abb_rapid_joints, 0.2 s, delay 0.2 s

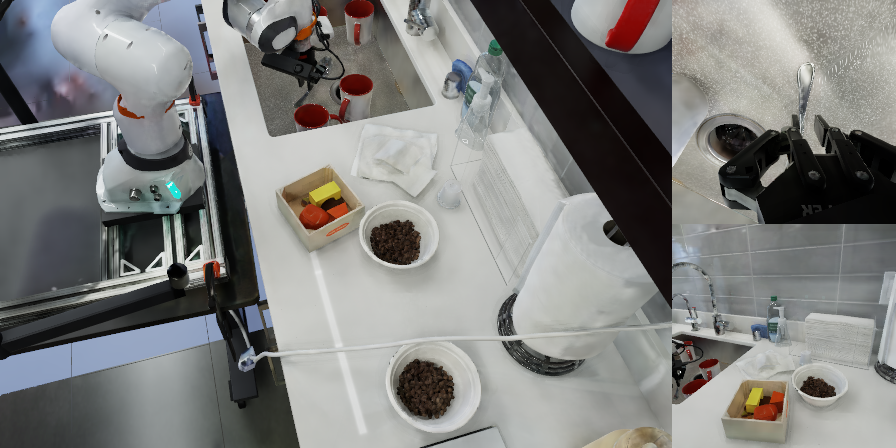R joints 47 48 2 -127 19 183 -22, 364 379 -136, 8 10 -99, -77 64 0, 25. Camera 181 -791 942, 12 53 -84, 97 -22 0
MoveAbsJ [46.9,48.2,2.3,-126.8,18.8,183.3,-21.9], vmax, fine, tool0;
g_MoveTo 25.1;

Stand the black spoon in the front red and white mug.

MoveAbsJ [46.1,53.4,3.0,-122.7,18.6,185.1,-22.2], vmax, fine, tool0;
g_MoveTo 25.2;
